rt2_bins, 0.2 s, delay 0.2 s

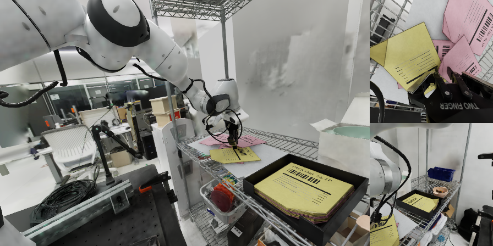R 749 247 31, 21 15 -97, 77 59 26, 35. Camera 308 -266 342, 32 92 -23, 92 -36 -16

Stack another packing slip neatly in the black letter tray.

0 128 128 128 128 129 129 254
